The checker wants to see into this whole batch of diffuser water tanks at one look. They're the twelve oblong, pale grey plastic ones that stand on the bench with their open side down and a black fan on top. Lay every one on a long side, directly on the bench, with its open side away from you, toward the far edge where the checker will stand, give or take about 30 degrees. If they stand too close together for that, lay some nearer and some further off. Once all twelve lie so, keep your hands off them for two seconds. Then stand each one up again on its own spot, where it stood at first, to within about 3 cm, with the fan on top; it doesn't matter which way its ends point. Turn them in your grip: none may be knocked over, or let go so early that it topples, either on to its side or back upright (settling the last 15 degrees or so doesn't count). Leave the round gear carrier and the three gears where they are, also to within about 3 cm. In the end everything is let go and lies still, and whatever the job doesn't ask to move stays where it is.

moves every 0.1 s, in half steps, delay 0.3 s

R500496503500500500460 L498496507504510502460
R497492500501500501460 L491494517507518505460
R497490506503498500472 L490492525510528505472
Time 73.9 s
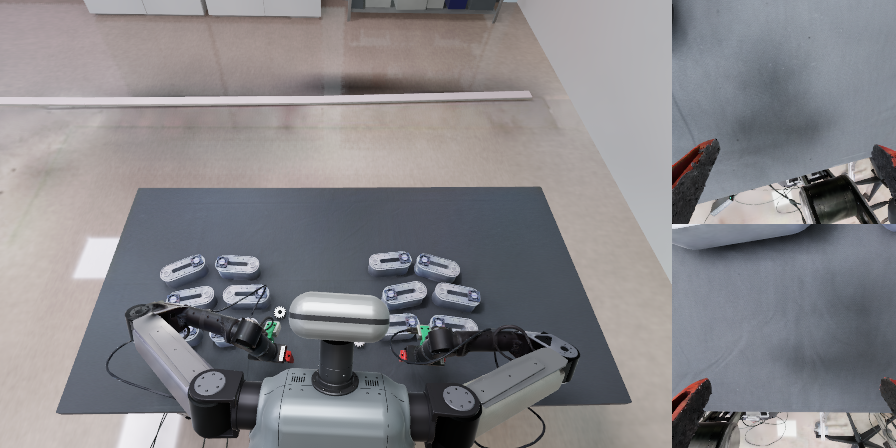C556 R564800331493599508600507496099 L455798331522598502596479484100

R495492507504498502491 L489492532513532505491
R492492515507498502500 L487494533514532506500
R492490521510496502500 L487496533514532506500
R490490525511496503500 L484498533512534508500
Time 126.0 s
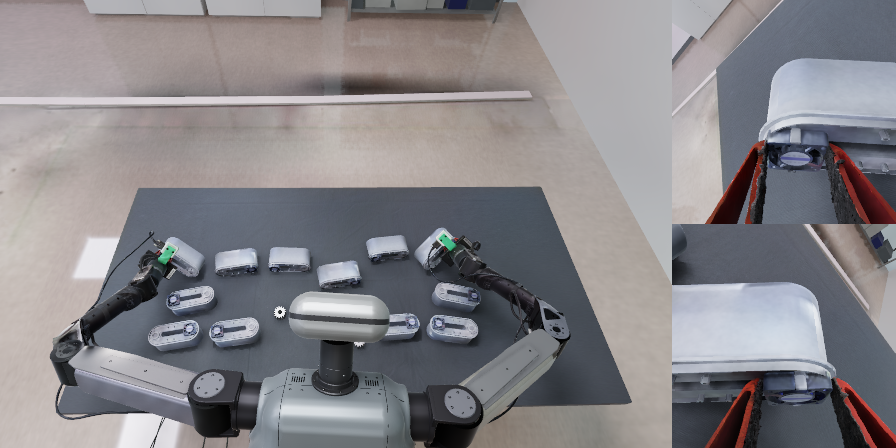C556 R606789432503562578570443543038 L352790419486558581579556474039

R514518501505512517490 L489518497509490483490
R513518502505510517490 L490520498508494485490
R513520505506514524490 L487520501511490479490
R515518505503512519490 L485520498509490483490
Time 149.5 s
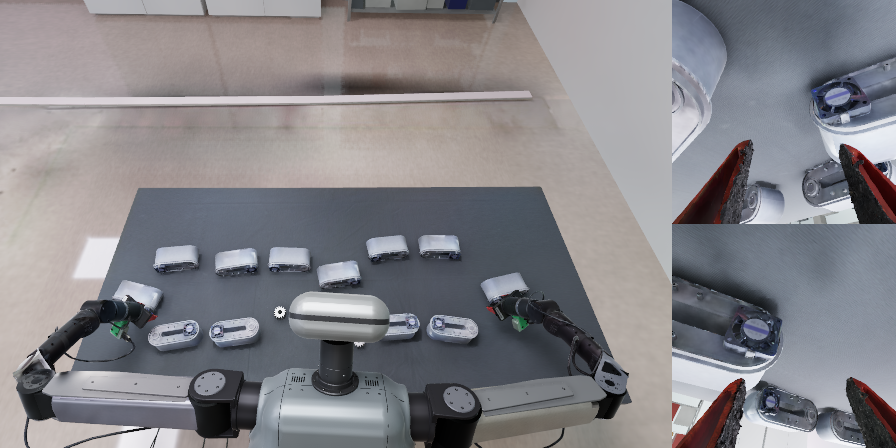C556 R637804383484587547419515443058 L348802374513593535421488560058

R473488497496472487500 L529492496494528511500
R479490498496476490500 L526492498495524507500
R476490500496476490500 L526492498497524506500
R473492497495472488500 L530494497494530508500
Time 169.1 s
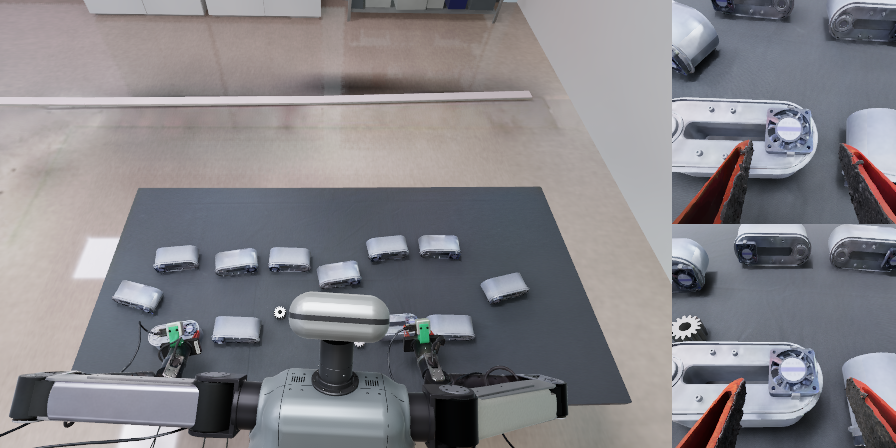C556 R565798359496549587600496507057 L384798353490563577599496517057

hold
hold
hold
hold
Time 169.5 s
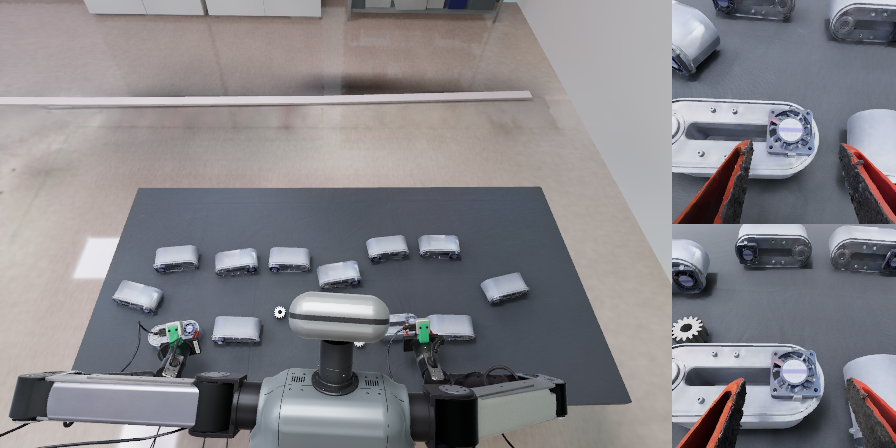C556 R565798360496549587600496507057 L384798353490563577598496517057

R501506504 L498504504
R503510506499498499500 L497510508
R502512509 L498512510
R504512507 L500510508
R504512507 L504510507
R501510507 L501510507501500501500
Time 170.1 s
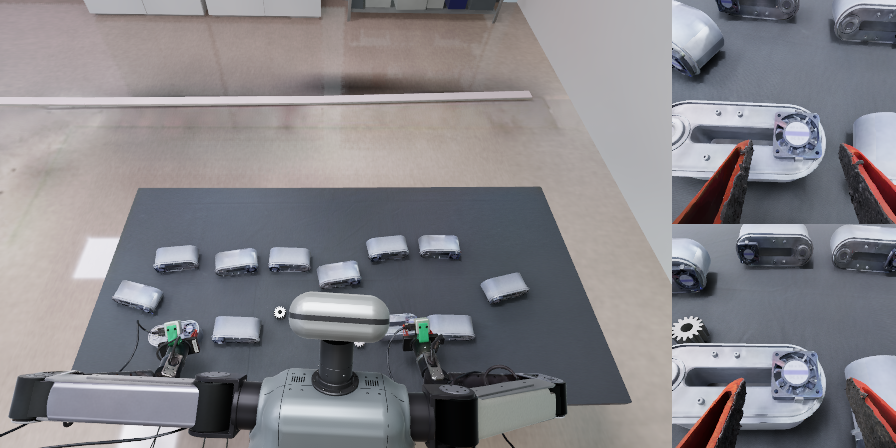C556 R564798360495550587600496508057 L382798354488562577598496518057

R503508506 L503508506
R501508504 L504508504
R503510503 L503508503
R503510503 L503508503
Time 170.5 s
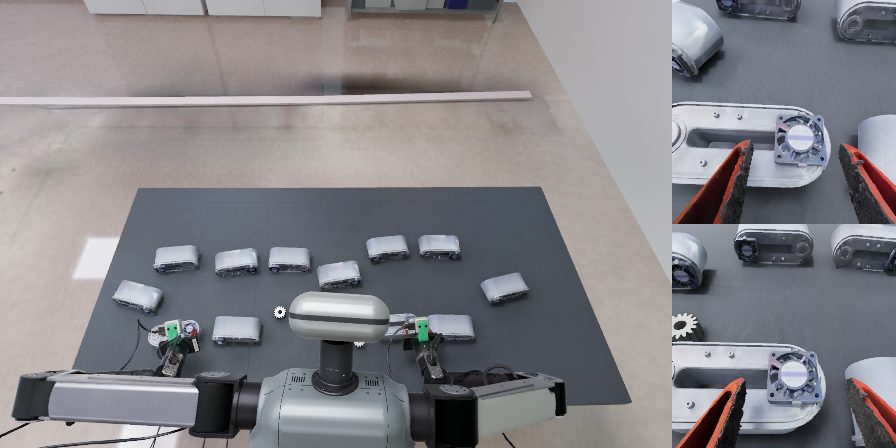C556 R565800361495550587600495508057 L382800355488562577598496518057

R501510501 L503508503
R500512500 L503508503
R499512501 L501508501
R500510500 L503508503
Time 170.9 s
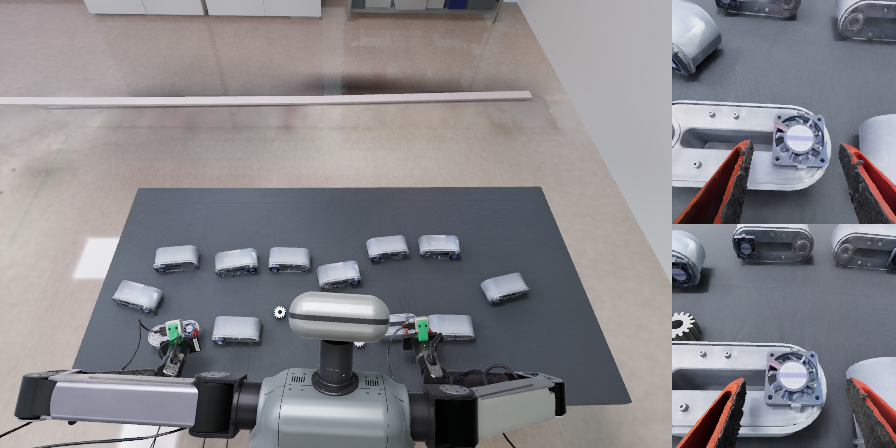C556 R565801362495550587600495508057 L382801355488562577598496518057

R500512500 L501510501
R501512499 L503510503
R501512499 L504510502
R501510499 L504508502
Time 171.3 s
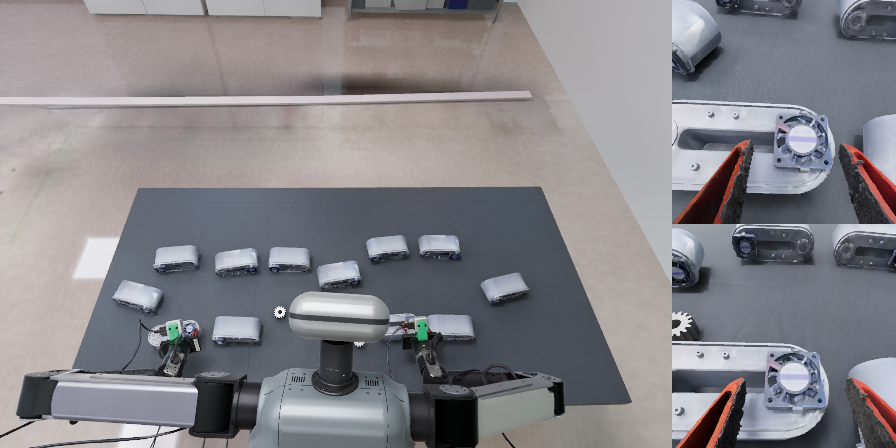C556 R565803363495549587600495508057 L381803356488562577598497518057

R501508499 L503504500
R500506497
R500506497
R500506497
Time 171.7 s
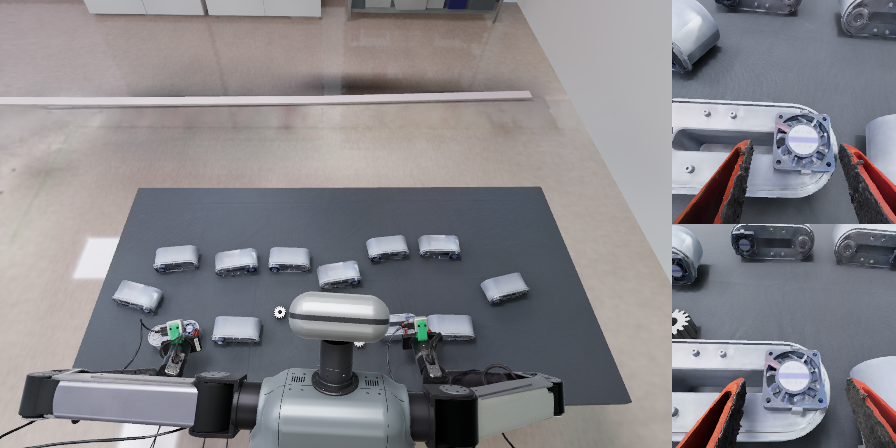C556 R565804363495549587600495508057 L381804356488562577598497518057

R500504497
hold
hold
hold
R501500501500498500460 L500500500500498500460
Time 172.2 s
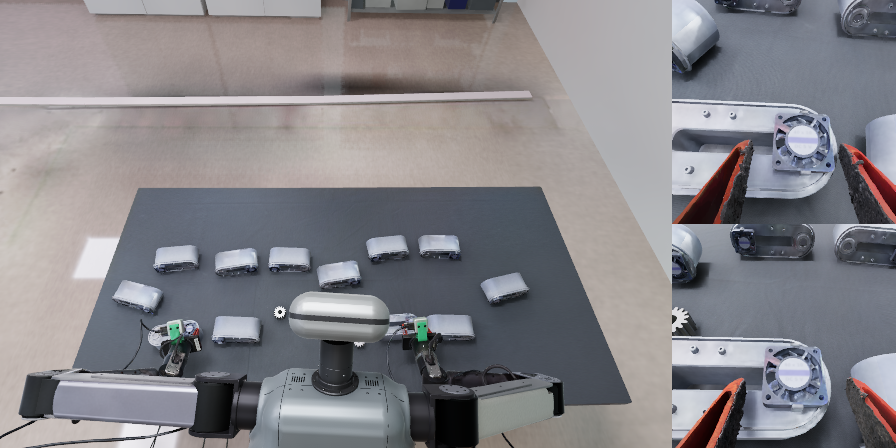C556 R565804363495550587600495508057 L382804356488562577598496518057

R500500500500498500460 L500500500500498500460
R503500500499500499460 L503500500500500500460
R501500501500500500463 L500500500500500500462
R500498503500500500463 L500500500500500500462
R501500501500500500463 L500500500500500500462
